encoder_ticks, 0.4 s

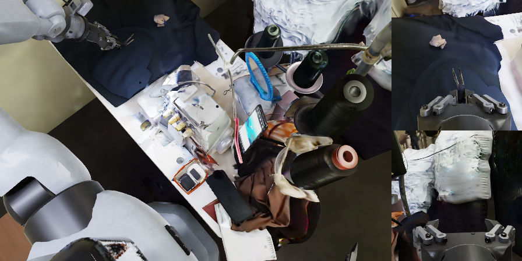R joints -98 61 71 134 41 -36 -29, 413 -319 241, 91 29 -29, 30 -96 -3, 90. L joints 51 32 30 -100 -98 6 20, 354 598 127, 53 -6 -84, -12 -99 -1, 15. Camera 138 -16 973, 22 25 -94, 75 -67 0
931,2742,2854,3571,2519,1639,1723,90,2629,2409,2391,914,935,2116,2279,15

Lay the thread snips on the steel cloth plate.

931,2742,2854,3571,2519,1639,1723,90,2606,2469,2414,788,924,2095,2225,0
